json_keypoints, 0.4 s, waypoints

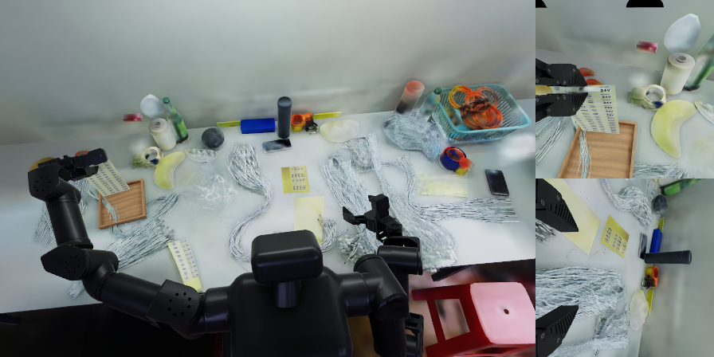R 377 -336 148, 79 22 -57, 29 -96 3, 108. L 604 665 263, 60 17 -78, -75 -20 -63, 9. Camera -109 35 1207, 51 -4 -86, -11 -99 -3
{"right": {"points": [281.5, -362.9, 215.7, 358.2, -275.0, 145.8, 395.0, -397.3, 149.3]}, "left": {"points": [532.1, 644.3, 356.3, 593.7, 662.1, 253.9, 615.2, 667.9, 271.9]}}

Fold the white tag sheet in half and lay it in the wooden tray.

{"left": {"points": [514.6, 638.7, 304.6, 579.2, 657.4, 204.7, 594.2, 661.5, 217.2]}}
